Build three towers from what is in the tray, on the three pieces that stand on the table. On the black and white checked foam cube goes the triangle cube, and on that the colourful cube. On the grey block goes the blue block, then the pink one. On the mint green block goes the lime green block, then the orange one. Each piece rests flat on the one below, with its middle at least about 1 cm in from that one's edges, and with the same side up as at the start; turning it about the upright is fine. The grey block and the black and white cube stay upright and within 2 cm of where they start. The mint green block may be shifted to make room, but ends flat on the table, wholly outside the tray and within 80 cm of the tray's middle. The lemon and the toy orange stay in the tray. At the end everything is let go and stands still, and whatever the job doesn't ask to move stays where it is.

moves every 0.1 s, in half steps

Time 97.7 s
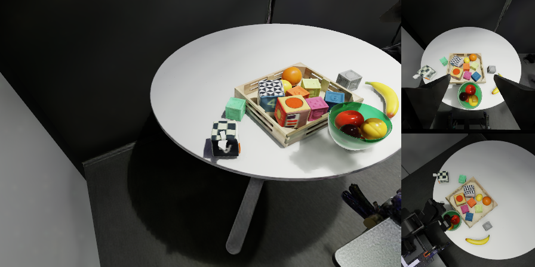C546 R591553376469567567591499542085

R498504505498502501500
R497518520492508502500
R495540540483516503500
R495560556477526504500
R492580567473532506500
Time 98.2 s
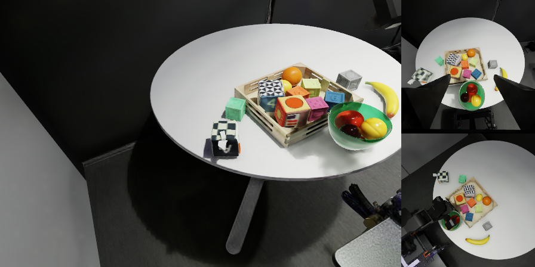C546 R590563385477575562595505530085

R493598573471538505500
R497614575470542503500
R501628571469546502500
R503638563470546501500
R507640553474546499500
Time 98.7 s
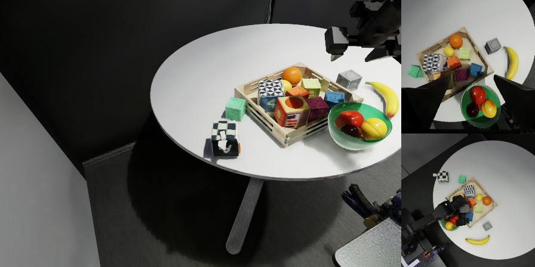C546 R590595401497589545599508490085

R510636542477542497500
R513626532481538495500
R514608520485532494500
R511580512491526496500
R507548508495516498500
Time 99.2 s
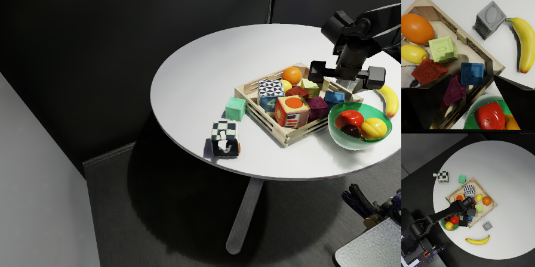C546 R593623406513594531593500462085

R502516503
hold
hold
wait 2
R498496504
hold
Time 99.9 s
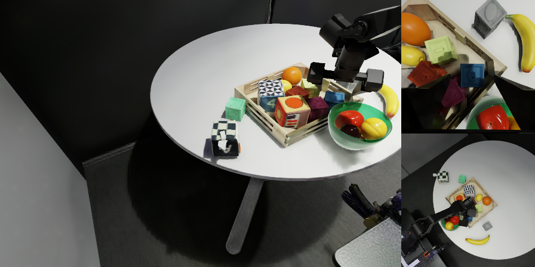C546 R593624406513594531592500460085

hold
hold
hold
R503504498499500498487
R503506498499498498487
R504506500
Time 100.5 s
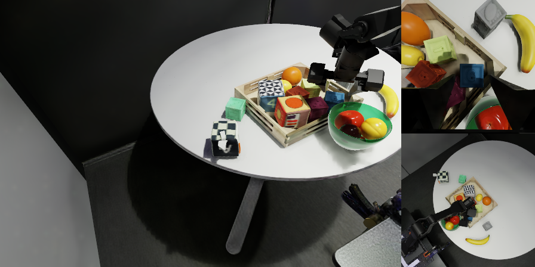C546 R594624406513594531592499461070

R501506502500500500505
R501514506
R500524509
R502526512
R502526512
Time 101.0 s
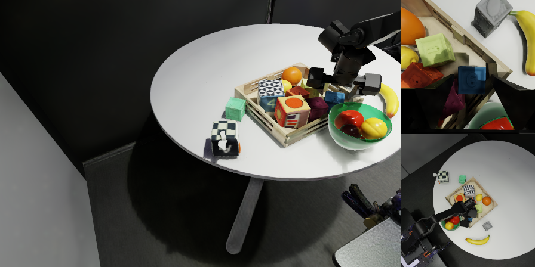C546 R595629408514594530592499461072

R502518508
R501514506
R501516506
R501514506
R502510503
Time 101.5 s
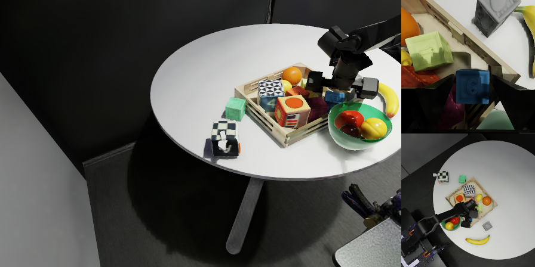C546 R595633409514594530592499461072

R499504503501500502467
R499500503501500502467
R500500500500500500480
R499500498500500500495
R500500500500500500495
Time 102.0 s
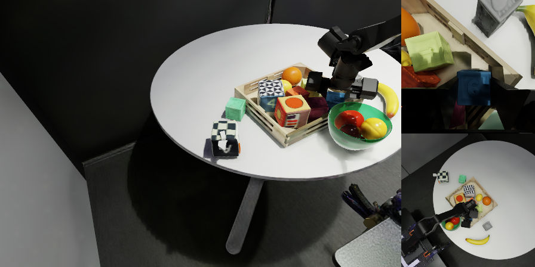C546 R595633409513594531592500461044

R502500499500500500495
R500488500500500500505
R503476501
R501468502
R500470504
R502474503
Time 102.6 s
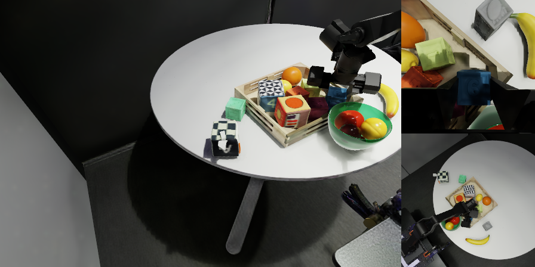C546 R596628409513594530592500461044

R503470505
R504468507
R501470506
R506474506
R506472510
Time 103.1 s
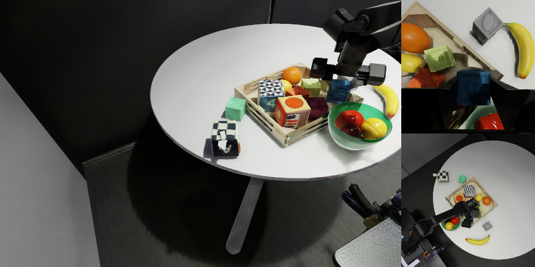C546 R597622411513594530592499461044

R509470511
R509470511
R504480507
R499494503
hold
